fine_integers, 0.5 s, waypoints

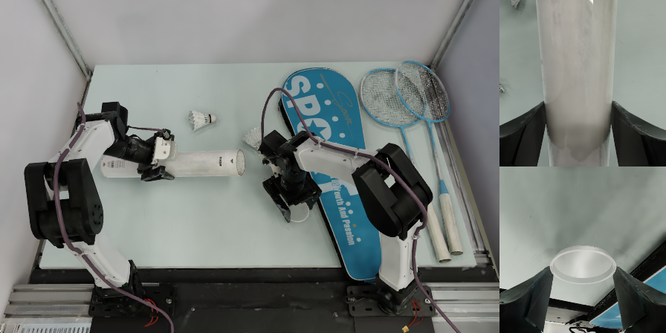R 228 -100 23, -1 0 -100, 51 -86 0, 64. L 327 226 99, 10 -77 -63, -97 7 -23, 63. Camera -183 3 947, 51 2 -86, 0 -100 -2
22768,-9995,2312,30286,8252,-108,6436,32682,22604,9948,15944,-19085,9910,6337

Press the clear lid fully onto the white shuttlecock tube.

26629,-6542,10781,31153,14466,7276,5046,32667,22610,9949,15939,-19083,9901,4779
